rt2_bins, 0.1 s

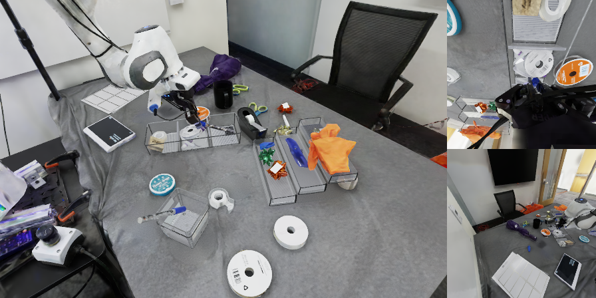R 605 -61 70, 25 -13 -96, 46 89 0, 17. Camera 282 -728 611, 39 63 -67, 82 -58 -6

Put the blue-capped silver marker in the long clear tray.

0 128 128 128 128 128 128 242
